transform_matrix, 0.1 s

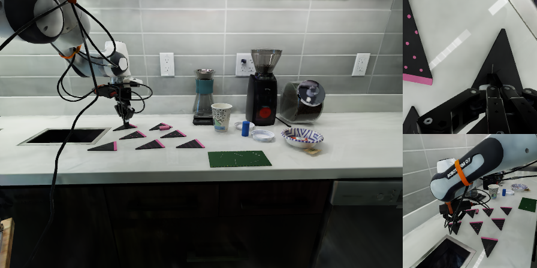R 519 535 20, 0 0 -100, -26 97 0, 1. Camera 261 -426 351, 53 76 -38, 82 -58 0
matrix: -0.966 -0.257 -0.004 0.519 -0.257 0.966 0.001 0.535 0.004 0.002 -1.000 0.020; gripper: 0.001

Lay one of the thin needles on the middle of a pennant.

matrix: -0.971 -0.239 -0.007 0.515 -0.239 0.971 0.003 0.542 0.006 0.005 -1.000 0.024; gripper: 0.000
